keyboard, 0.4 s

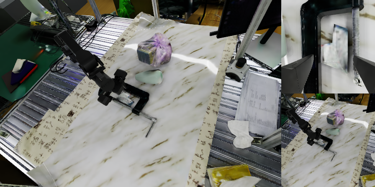R -219 632 418, 33 94 2, -56 21 -80, 69. Camera 686, -15 83 53, 98 18 0

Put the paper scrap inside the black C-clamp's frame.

> a27 r81 w24 z17
